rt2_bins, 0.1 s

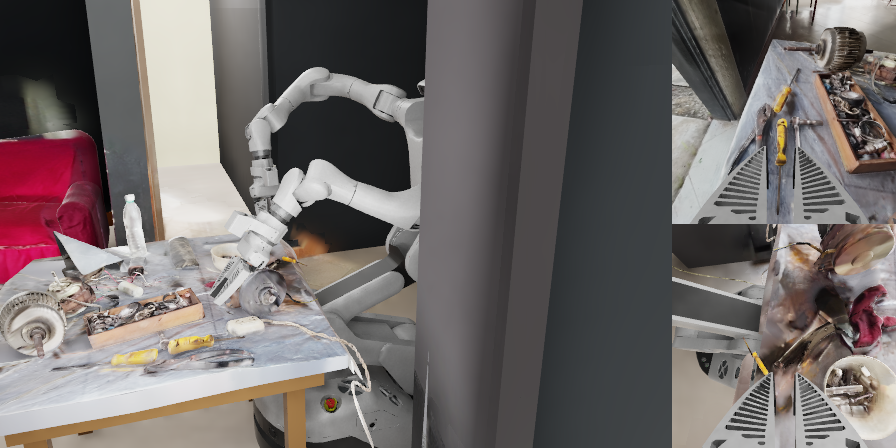R 229 -156 98, -3 29 -96, 99 11 0, 25. L 472 353 136, 66 9 -74, 14 -99 0, 34. Base. Camera 603 1684 800, -29 -89 -34, -95 31 0

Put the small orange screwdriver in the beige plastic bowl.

0 120 128 127 128 128 143 189 128 128 128 128 128 128 179 128 128 128
